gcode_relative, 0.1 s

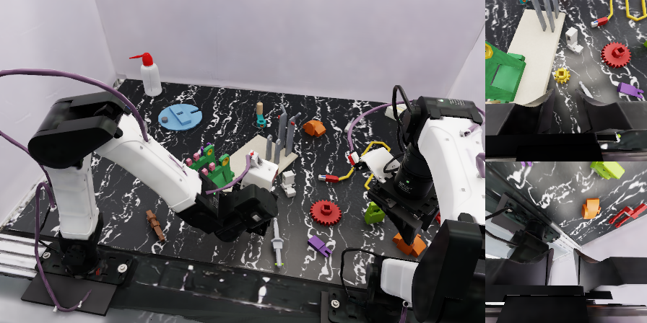R 104 -336 159, 5 -3 -100, 76 -64 6, 45. L 183 -34 49, 85 -25 -46, -31 -95 -6, 44. Camera -351 -97 716, 71 13 -69, 18 -98 0

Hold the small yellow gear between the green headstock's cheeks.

T1 G91 G1 X0.0 Y0.0 Z0.0 A0.0 B0.0 C0.0 S45.2
T2 G91 G1 X-1.3 Y-0.9 Z-1.5 A-0.4 B-0.3 C0.6 S69.9
